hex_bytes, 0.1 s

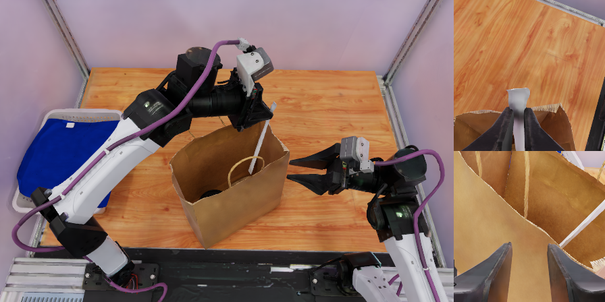R 141 615 322, -98 -4 20, 20 -17 96, 30. L 82 548 424, 90 31 31, 36 -10 -93, 8. Camera 959, 0 86 51, 100 0 0

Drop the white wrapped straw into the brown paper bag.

800800800800800800A4F74680481C800800800FE6
